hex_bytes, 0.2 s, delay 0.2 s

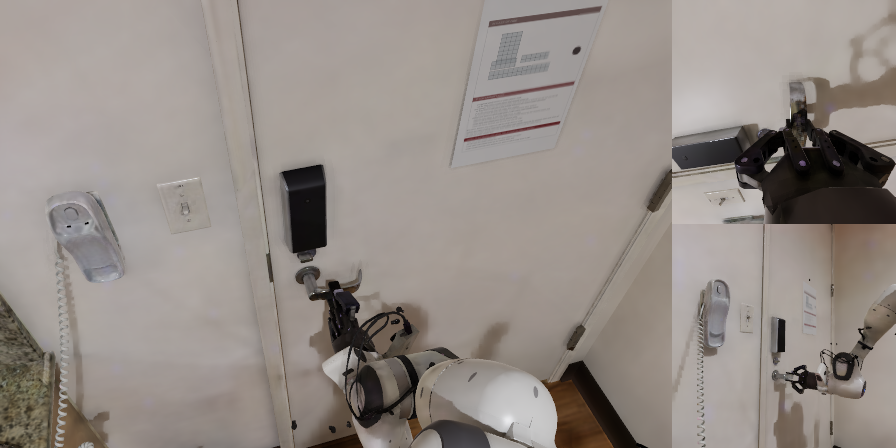R -5 910 664, -29 -1 96, -20 98 -5, 30. Camera 950, 0 73 68, 100 0 0

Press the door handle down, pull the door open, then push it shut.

7FC7FD8037FB801809CA0
